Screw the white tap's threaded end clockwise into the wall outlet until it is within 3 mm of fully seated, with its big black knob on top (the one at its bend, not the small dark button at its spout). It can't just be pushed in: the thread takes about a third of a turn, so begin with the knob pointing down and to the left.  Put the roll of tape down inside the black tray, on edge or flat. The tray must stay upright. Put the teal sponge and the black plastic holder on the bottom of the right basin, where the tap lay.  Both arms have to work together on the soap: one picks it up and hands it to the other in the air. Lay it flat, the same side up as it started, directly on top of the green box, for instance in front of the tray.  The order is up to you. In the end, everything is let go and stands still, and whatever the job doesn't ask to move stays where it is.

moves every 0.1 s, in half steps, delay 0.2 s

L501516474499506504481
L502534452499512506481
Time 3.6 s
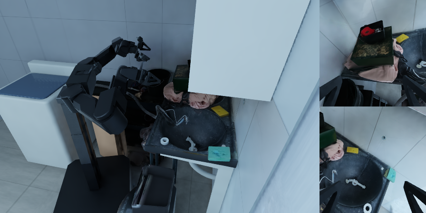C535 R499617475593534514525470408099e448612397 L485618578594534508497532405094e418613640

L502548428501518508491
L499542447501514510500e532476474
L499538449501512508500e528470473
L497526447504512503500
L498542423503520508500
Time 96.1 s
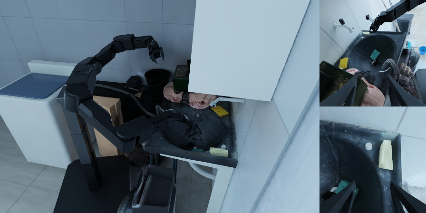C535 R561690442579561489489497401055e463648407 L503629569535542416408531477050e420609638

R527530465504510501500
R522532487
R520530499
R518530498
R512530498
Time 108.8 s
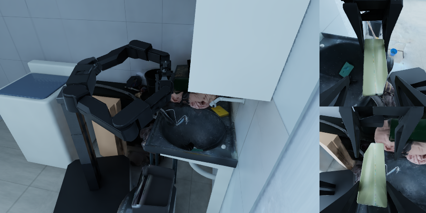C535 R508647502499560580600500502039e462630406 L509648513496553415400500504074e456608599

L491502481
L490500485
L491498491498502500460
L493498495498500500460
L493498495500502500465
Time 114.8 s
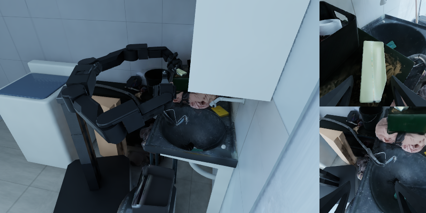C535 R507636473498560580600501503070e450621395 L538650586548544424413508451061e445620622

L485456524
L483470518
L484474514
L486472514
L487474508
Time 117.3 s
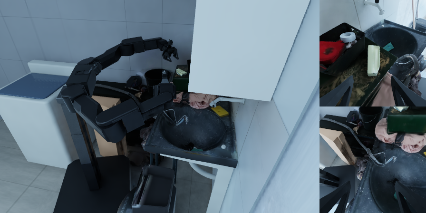C535 R507636473498560580600500502070e449620396 L531636595548544424414509450061e437613627

hold
hold
hold
hold
hold
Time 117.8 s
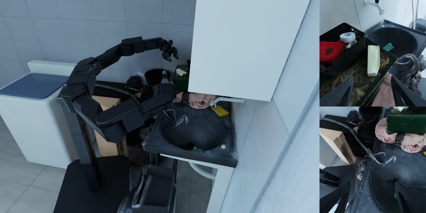C535 R507636473498560580600500502070e449620396 L531636595548544424414509450061e437613627

hold
hold
hold
hold
hold
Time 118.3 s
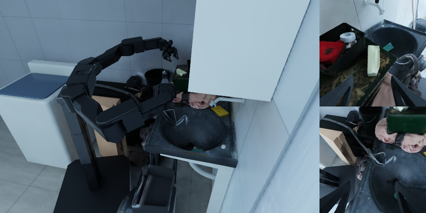C535 R507636473498560580600500502071e449620396 L531636595548544424414509450061e437613627

done
